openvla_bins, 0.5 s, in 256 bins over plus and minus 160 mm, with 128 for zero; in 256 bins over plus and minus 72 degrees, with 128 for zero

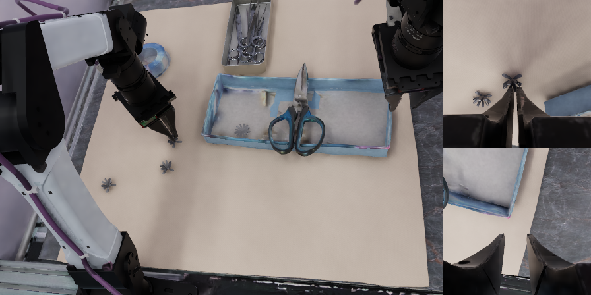R 260 -71 657, 15 22 96, 99 -10 -13, 28. L -99 -28 851, 23 49 84, 78 -61 14, 2. Camera 703, -23 -50 -84

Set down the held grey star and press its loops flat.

128 127 128 128 128 128 83 128 129 128 128 128 128 5
